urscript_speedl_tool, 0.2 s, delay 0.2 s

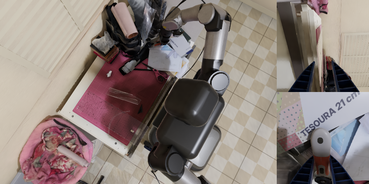R 162 1172 570, -5 100 -1, 12 0 -99, 29. L 53 1185 -161, -87 0 49, 0 -100 0, 36. Camera 1205, 0 99 17, 100 0 0

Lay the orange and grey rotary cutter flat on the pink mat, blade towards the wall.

speedl(in_tool([-0.017, 0.102, -0.167, 0.01, -0.02, 0.24]), a=5) # right
rq_move(255) # right
speedl(in_tool([0.000, 0.000, 0.000, 0.00, 0.00, 0.00]), a=5) # left
rq_move(164) # left
